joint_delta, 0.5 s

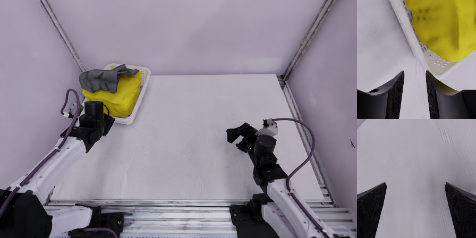R joints 3 45 12 12 1 37, 290 -271 110, 94 3 -35, -18 -81 -56, 88. L joints -12 76 52 -20 -24 -62, 367 270 150, 73 25 -63, 64 -57 51, 31. Camera -90 -21 829, 55 -1 -83, -5 -100 -3

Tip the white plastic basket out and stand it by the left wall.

L497652685314398343499
